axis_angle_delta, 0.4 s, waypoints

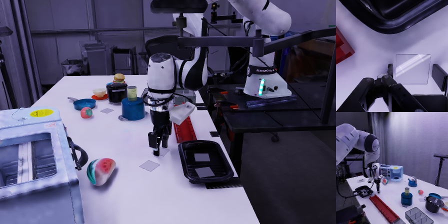R 486 403 9, 1 -1 -100, 48 88 0, 61. Camera 500 1313 534, -4 -92 -38, -100 5 0

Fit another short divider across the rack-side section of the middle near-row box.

rotation: 0.94 0.00 -0.34 0.6; gripper: 3.5
